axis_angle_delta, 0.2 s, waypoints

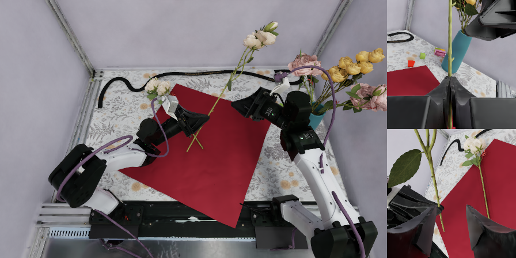R 301 -142 323, 73 66 -17, 39 -61 -69, 38. L 285 -30 269, 46 -86 24, -86 -36 37, 3. Camera -152 -15 950, 49 3 -87, 2 -100 -3

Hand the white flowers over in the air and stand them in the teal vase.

right position: -2.5 2.0 6.3; rotation: 0.24 -0.76 0.60 19.0; gripper: 4.4
left position: -0.5 0.3 3.1; rotation: -0.65 -0.76 -0.01 5.9; gripper: 0.0
